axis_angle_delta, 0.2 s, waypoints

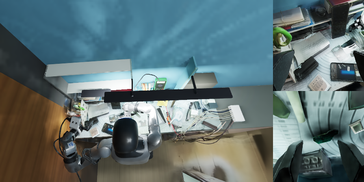R 317 21 21, 38 1 -93, -3 100 0, 48. L 161 274 258, 76 -30 -58, -36 -93 1, 82. Camera -25 -38 1046, 42 -2 -91, -6 -100 -1

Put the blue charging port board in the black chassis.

right position: 0.1 0.0 0.1; rotation: -0.07 -0.66 -0.75 0.4; gripper: 4.9
left position: 0.0 0.0 0.0
